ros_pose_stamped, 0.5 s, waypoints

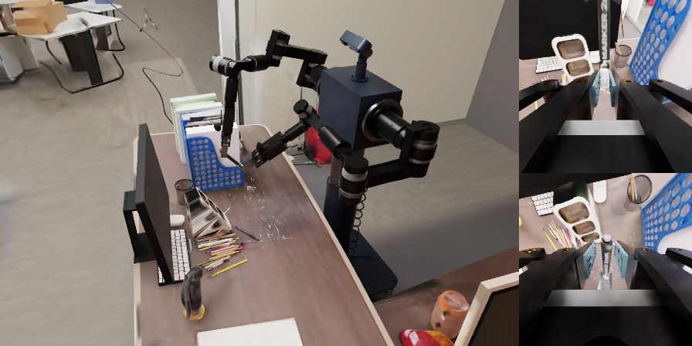R 544 -89 327, 17 2 -99, -25 -97 -6, 28. L 462 -64 254, 73 -26 -63, -32 -95 2, 13. Camera 868 1242 1154, -28 -78 -56, -94 34 0
right_pose: {position: {x: 0.5437, y: -0.0891, z: 0.3266}, orientation: {x: -0.988, y: 0.130, z: -0.083, w: 0.019}}
right_gripper: {position: 0.0276}
left_pose: {position: {x: 0.4618, y: -0.0642, z: 0.2543}, orientation: {x: 0.891, y: -0.143, z: 0.424, w: 0.077}}
left_gripper: {position: 0.0126}

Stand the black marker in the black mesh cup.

right_pose: {position: {x: 0.5438, y: -0.0896, z: 0.3261}, orientation: {x: -0.988, y: 0.130, z: -0.082, w: 0.019}}
right_gripper: {position: 0.0143}
left_pose: {position: {x: 0.4593, y: -0.0660, z: 0.2521}, orientation: {x: 0.892, y: -0.141, z: 0.423, w: 0.078}}
left_gripper: {position: 0.0081}
